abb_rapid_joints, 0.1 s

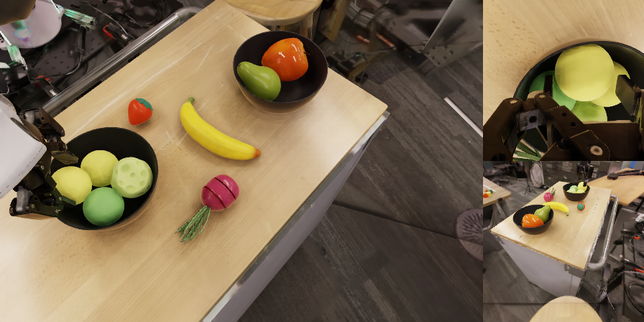R joints -19 14 -4 -113 11 124 -78, 550 -198 74, 2 15 -99, -74 67 8, 65. Camera 879 -195 553, -30 35 -89, 76 65 0
MoveAbsJ [-18.8,13.5,-4.3,-113.3,11.1,123.7,-77.8], vmax, fine, tool0;
g_MoveTo 65.1;

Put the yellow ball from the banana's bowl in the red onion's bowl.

MoveAbsJ [-18.8,7.8,-5.1,-111.9,9.8,115.9,-76.8], vmax, fine, tool0;
g_MoveTo 87.6;
